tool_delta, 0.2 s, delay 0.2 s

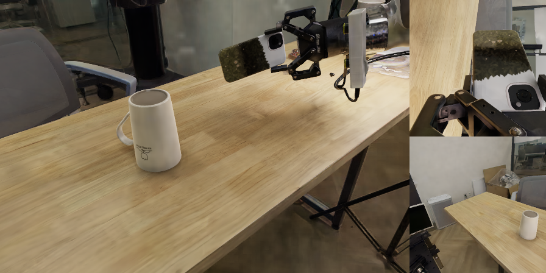R 131 201 620, -95 24 21, -22 -97 9, 76. Camera 332, -3 56 83, 100 5 0

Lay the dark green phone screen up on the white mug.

R520522507483510437459
